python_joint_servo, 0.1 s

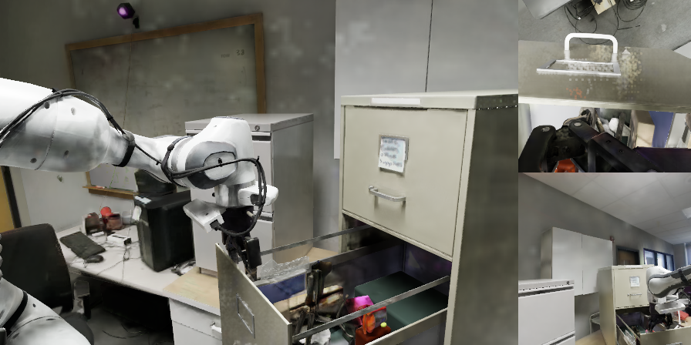R joints -4 -31 -12 -141 -9 111 17, 370 -131 397, 1 -3 -100, 48 88 -3, 88. Camera -182 -556 795, 81 54 -23, 55 -84 -3
arm.servo_j([-0.065, -0.550, -0.217, -2.456, -0.165, 1.936, 0.302])
arm.gripper.move(0.088)

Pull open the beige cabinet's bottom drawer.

arm.servo_j([-0.059, -0.741, -0.176, -2.574, -0.155, 1.837, 0.323])
